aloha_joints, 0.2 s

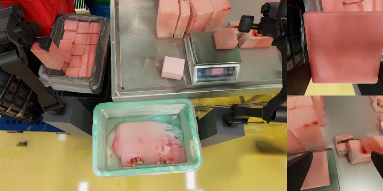R joints -1 73 85 -52 1 1, 355 -445 270, 77 -2 -64, -2 -100 0, 86. L joints 26 103 80 -66 2 32, 299 579 41, 3 -2 -100, -12 -99 1, 80. Camera -246 -2 916, 35 1 -94, 7 -100 1
[0.446, 1.789, 1.392, -1.154, 0.028, 0.567, 0.93, -0.012, 1.275, 1.479, -0.900, 0.009, 0.010, 1.00]

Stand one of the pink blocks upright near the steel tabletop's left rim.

[0.333, 1.607, 1.372, -1.195, 0.094, 0.553, 0.46, -0.012, 1.275, 1.479, -0.900, 0.009, 0.010, 1.00]
